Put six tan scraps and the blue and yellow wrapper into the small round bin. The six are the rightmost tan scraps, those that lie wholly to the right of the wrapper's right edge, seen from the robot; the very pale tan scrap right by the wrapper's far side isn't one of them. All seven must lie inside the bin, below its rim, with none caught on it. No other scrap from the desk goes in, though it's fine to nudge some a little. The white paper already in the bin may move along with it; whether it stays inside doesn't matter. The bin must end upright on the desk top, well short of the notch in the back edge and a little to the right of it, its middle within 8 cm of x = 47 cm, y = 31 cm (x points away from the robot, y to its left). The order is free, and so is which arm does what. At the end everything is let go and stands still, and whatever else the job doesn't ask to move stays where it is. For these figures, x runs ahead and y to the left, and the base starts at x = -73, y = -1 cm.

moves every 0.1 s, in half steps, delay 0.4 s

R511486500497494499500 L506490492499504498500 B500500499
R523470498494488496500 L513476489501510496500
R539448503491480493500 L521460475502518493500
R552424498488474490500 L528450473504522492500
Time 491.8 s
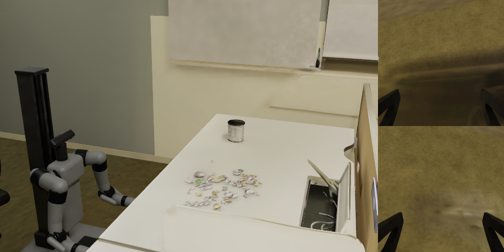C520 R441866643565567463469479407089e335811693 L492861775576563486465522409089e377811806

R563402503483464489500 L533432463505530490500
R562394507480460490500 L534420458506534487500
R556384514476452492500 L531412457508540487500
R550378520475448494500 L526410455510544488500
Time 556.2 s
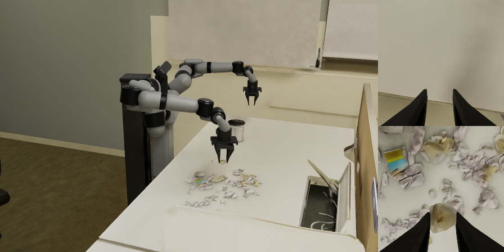C520 R539677637499600500600501506028e450609637 L591677820500600499401500511028e500627830

R535480639500488496500e582492496
R528490638502488498500
R522500638502490502500
R531486643500488498500
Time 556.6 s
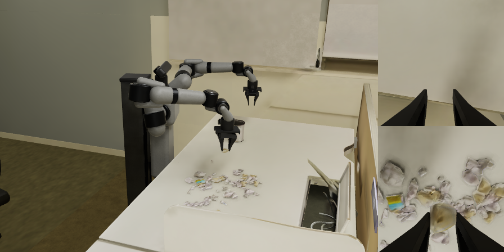C520 R544675664499600499599502513028e460607637 L592677820500600499401500512028e500627830

R531484643500486496500
R529488644502486498500
R531486641502488498500
R529488644502488498500
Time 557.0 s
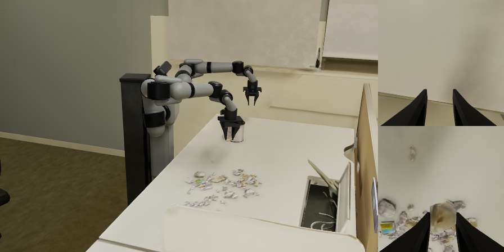C520 R548674687498600499598502517028e477605639 L591677820500600499401500511028e500627830

R525488644502488498500
R525488646502488498500
R523488646502488498500
R521490645502488498500
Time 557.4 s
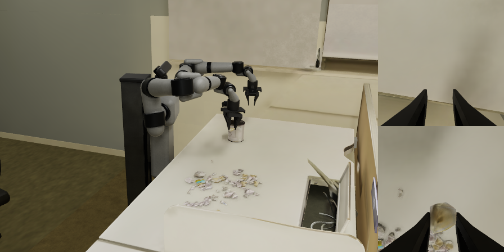C520 R554673718498600499597502525028e501605653 L591677820500600499401500511028e500627830

R519492641500488500500
R517514623500490500500
R510538606502492500500
R503560562
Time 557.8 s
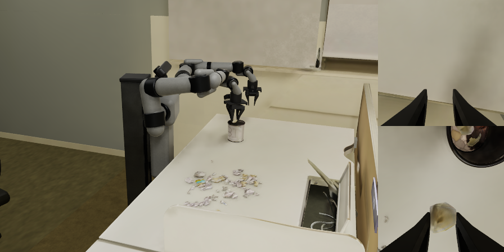C520 R560672741499600500595501530028e515606670 L591677820500600499401500511028e500627830

R501572524
R502564504
R505548505
R501532508
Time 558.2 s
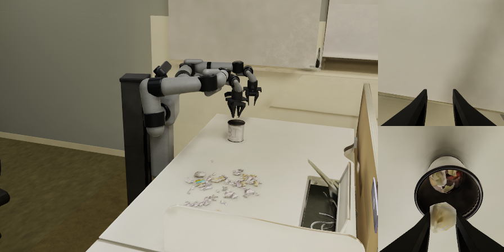C520 R563677763498600500593502536028e523611688 L591677820500600499401500511028e500627830

R503522506
R506506503
R505498505
R504494504
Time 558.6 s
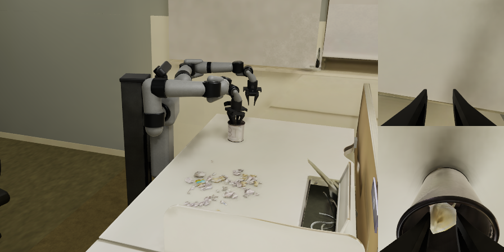C520 R562691764497600499593503536028e527618690 L591677820500600499401500511028e500627830

R506494503
R506494503
R504494504
R504494504
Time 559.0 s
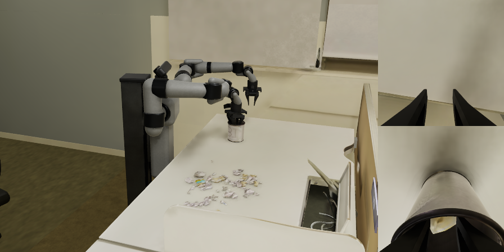C520 R563692764498600500593502536028e527620690 L591677820500600499401500511028e500627830

R502496502
R502496502
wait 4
R500498502500500500514
R498498502500498500507
hold
hold
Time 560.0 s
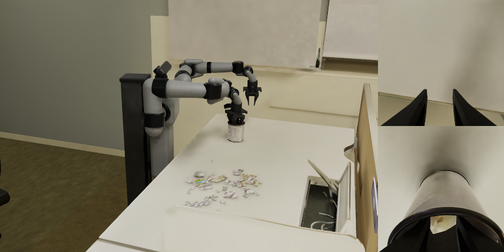C520 R563692764498600500593502536028e527620690 L591677820500600499401500511028e500627830

hold
hold
hold
R500478500
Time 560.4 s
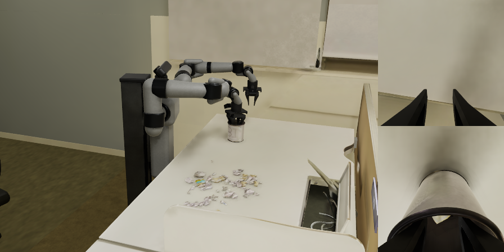C520 R563692764499600500593501536035e527620691 L591677820500600499401500511028e500627830

R500456500
R499416490
R497394476
R489418427498516498500
R480456386498532500500
R477492358498538502500
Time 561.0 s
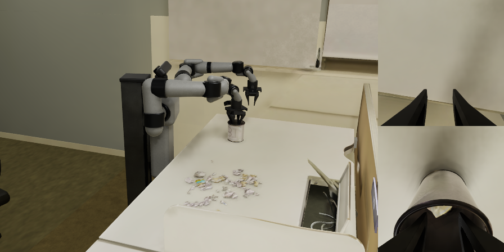C520 R563684765499600500593501537035e525616689 L591677820500600499401500511028e500627830

R487500355500536498500
R479508355500534500500
R477512356500536502500
R477512356500536502500
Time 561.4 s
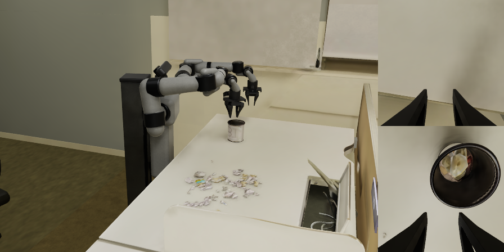C520 R559672751499600500597501526035e519608679 L591677820500600499401500511028e500627830

R475512358498536502500
R473512358498536502500
R473510358500536502500
R473510358502534502505
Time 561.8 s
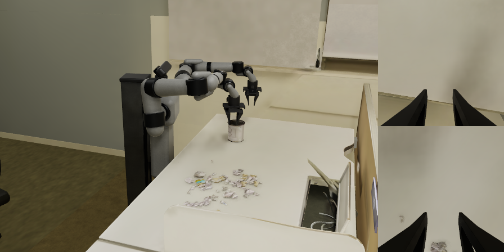C520 R555673720500600500600500500035e507607656 L591677820500600499401500511028e500627830

R471510360502534502505
R469510361500534502500e394494470
R472508362500534500500e399496482
R474502362500534498500
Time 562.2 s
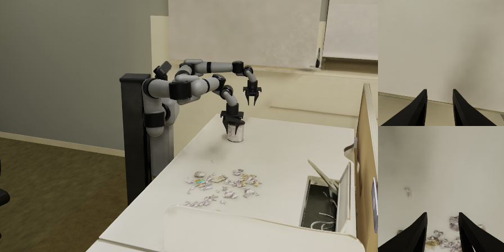C520 R551675693500600500597500477036e489607643 L591677820500600499401500511028e500627830

R475500360500534500500
R470508363500534502500
R470508365500534502500
R468508365502534502500
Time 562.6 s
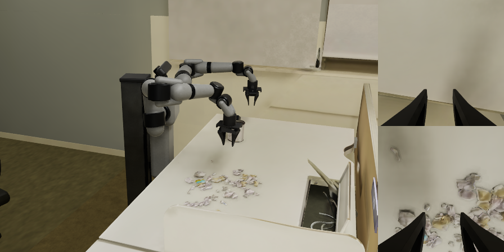C520 R546677670499600500591501459039e473607637 L591677820500600499401500511028e500627830

R466512367502534502500
R464522367502534502500
R464528369502534504500
R467540371500526504500
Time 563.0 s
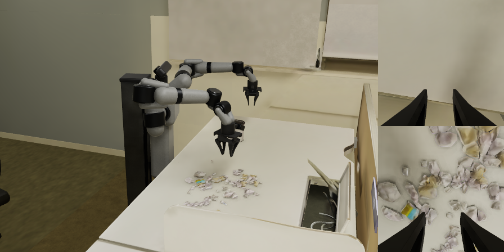C520 R542677639501600499578499437039e459608635 L591677820500600499401500511028e500627830

R469546375500518502500
R474552386500508500500
R475556394
R480554420
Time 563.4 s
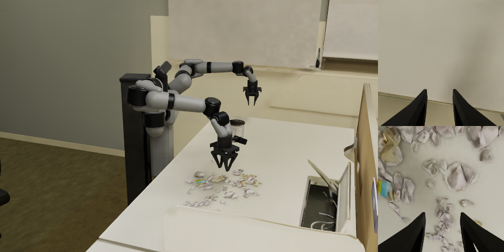C520 R536682612499600501563501422039e455610634 L591677820500600499401500511028e500627830

R482548436
R491534459
R497524474
R503512492
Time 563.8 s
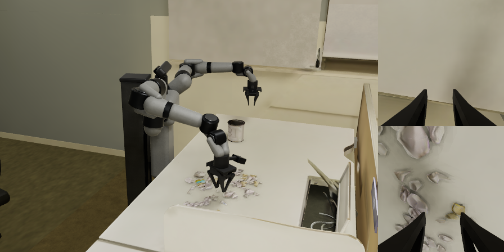C520 R532691593500600500560500420039e457612633 L591677820500600499401500511028e500627830

R504504500
R504502504
R504500502
R502500502
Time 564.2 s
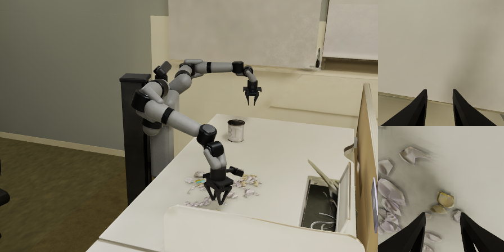C520 R529697584499600500559501420039e460614631 L591677820500600499401500511028e500627830

hold
hold
R502510498
R504518498
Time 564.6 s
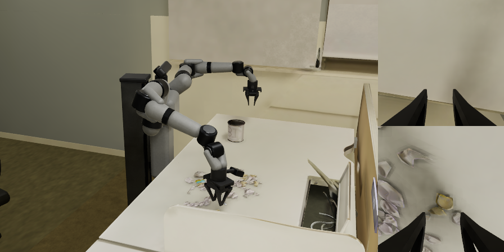C520 R529697584499600500560501420039e461614631 L591677820500600499401500511028e500627830

R502524500
R500522502
R496514500
R496512498
R498514500
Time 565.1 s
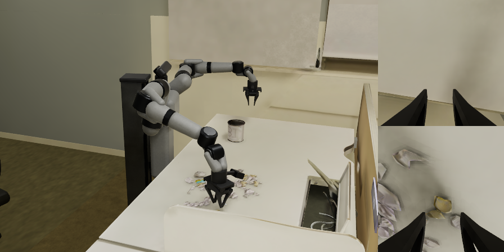C520 R530700584500600500560500420039e462615631 L591677820500600499401500511028e500627830

R496516500
R496516502
R494518501
R494514501
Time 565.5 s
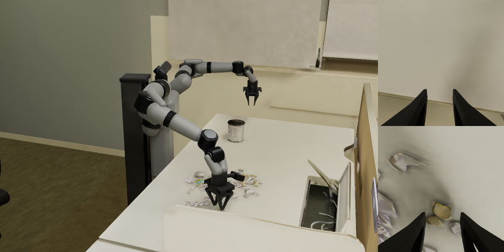C520 R530702584500600500560500420039e463616630 L591677820500600499401500511028e500627830

R494510501
R496506500
R496506500
R496506500
